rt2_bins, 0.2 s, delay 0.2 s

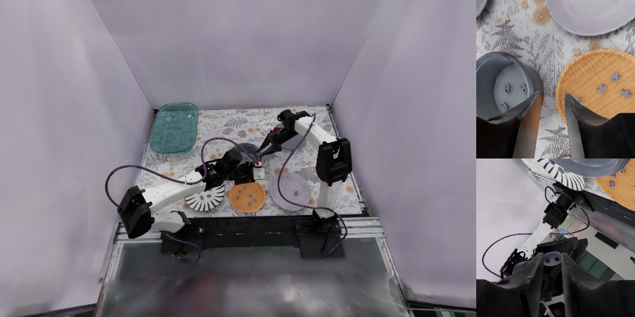R 302 -54 185, -20 80 -57, -56 -57 -60, 20. L 200 -6 161, 25 -75 -61, -94 -3 -35, 26. Camera -179 38 941, 51 1 -86, -2 -100 -2

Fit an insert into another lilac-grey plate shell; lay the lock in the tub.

0 135 135 127 119 105 145 255 123 132 118 146 133 126 181
